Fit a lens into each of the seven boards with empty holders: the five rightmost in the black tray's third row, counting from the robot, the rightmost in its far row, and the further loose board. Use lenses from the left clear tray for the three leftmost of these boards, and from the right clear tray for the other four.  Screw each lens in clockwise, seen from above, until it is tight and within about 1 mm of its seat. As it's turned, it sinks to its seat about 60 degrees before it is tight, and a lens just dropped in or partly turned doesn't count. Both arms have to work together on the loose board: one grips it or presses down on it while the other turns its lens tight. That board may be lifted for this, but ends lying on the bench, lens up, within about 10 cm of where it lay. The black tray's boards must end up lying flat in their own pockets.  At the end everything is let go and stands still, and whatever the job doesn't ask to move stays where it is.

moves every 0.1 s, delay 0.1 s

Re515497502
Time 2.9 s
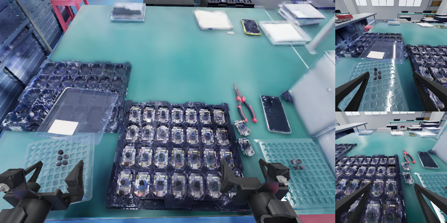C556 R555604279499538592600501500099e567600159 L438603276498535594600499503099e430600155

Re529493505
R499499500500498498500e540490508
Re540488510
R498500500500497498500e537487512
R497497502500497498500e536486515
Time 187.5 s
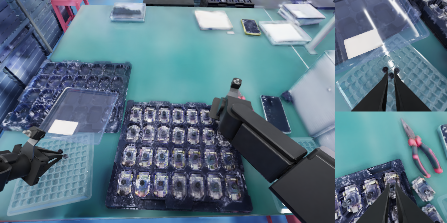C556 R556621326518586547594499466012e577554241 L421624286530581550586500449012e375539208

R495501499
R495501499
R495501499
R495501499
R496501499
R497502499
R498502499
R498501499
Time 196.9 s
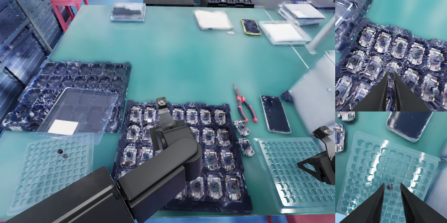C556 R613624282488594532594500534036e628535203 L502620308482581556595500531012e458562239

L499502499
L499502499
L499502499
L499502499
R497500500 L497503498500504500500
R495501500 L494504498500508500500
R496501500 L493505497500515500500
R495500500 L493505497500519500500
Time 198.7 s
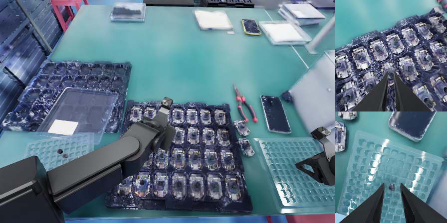C556 R612624282488594532594500534036e628535203 L503620308530580551587499451012e432554242

L495503505500519502500
L495503505500519502500
L494503504500518502500
L492504504501518502500
L493503503501518502500
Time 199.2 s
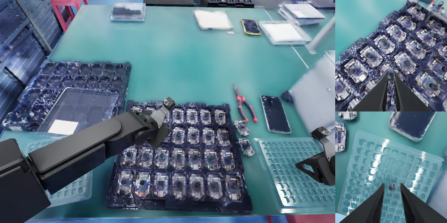C556 R612624282488594532594500534036e628535203 L504621309547580537564498423012e430548244

L493502503501518503500
L496502501501518504500
L498501499501517504500
L498501499501512503500
L498501501501505503500
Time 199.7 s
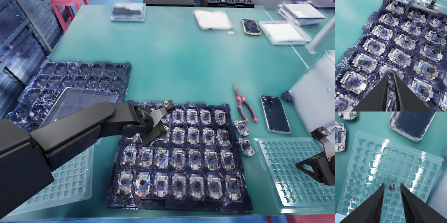C556 R612624282488594532594500534036e628535203 L503621307556580521538498407012e434542247

L498501501501501502500
hold
hold
R500500500500500500495 L501496502501501502535
R500500500500500500495 L504491505501501502535
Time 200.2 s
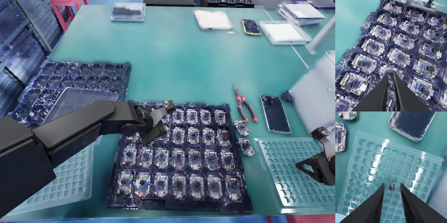C556 R612624282488594532594500534035e628535203 L503621307556581520536498407017e435542248

R500501500500500500490 L507485503501497501524
R500500500500500500490 L510479502502492500506
R501500500500500500490 L516477493502490497500
R501500500500500500490 L514481490501486496500
R501500500500500500491 L511487489500485496500
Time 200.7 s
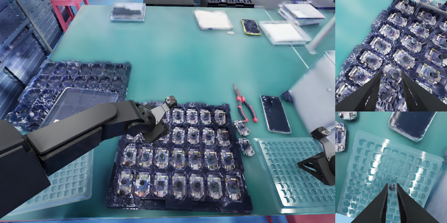C556 R612624282488594532594500534017e628535203 L502619309547583530552501415046e431543247

R501500500500500500493 L512488490501485497500
R501500500500500500494 L512487495502484497500
R501500500500500499495 L513487496501485497500
R501500500500500499495 L511489498501484497500
R500500500500500500505 L513488500502483497500
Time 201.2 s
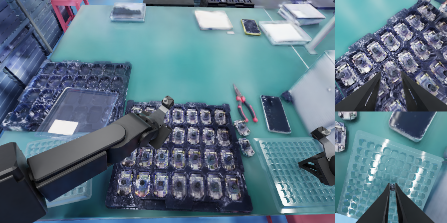C556 R612624282488594532594500535012e628535203 L500619308533583545579502439046e429549243

L518487498501484497500
L521487498501485497500
L518486501502485497500
L514487502502484497500
L512488503502483498500
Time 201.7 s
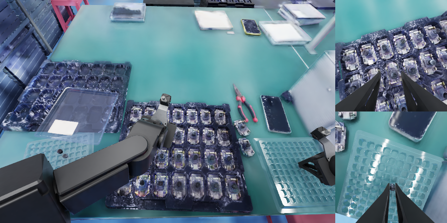C556 R612624282488594532594500535012e628535203 L501618309516583554595501470046e436555242

L513488504502483498500
L511489505502482498500
L508490506502482499500
L505495504502481499500
L503498503502481499500
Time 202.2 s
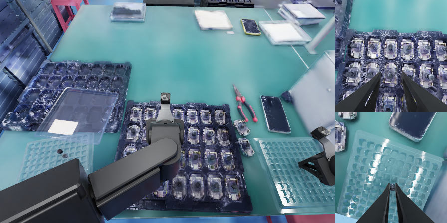C556 R612624282488594532594500535012e628535203 L503617309497582557600500504046e447558241

L503502500501485499500
L501501501501489500500
L499499502501491500500
L499498503502492499500
L502496503502494499500
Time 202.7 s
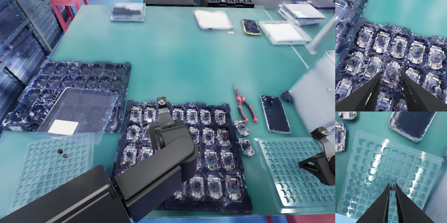C556 R612624282488594532594500535012e628535203 L501621308484582555596501528046e457561239

L504497502501497499496
L505497504
L505495505
L504494504
L505492504
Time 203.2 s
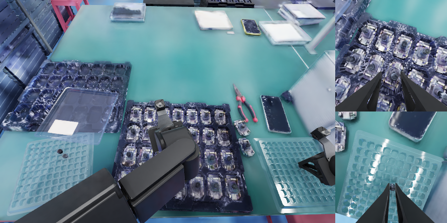C556 R612624282488594532594500535012e628535203 L500623308481582554595501533042e459562238

L505492504
L505492504
L505492504
L505492504
L505493504
L504495502
L502496502
L500497503
L500497503
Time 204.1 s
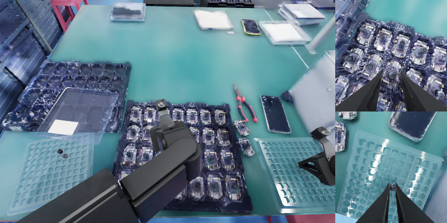C556 R612624282488594532594500535012e628535203 L501622308482582554595500532042e460562238

L499497502
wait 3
L500499500
L502499500
L502499500500501500495
L502499500500501500495
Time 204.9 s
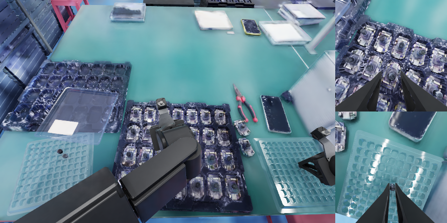C556 R612624282488594532594500535012e628535203 L501621308482582554595500532041e460562238

L501499500500500500490
L501499500500500500490
L501499500500500500490
L501500499500500500490
L501500499500500500490
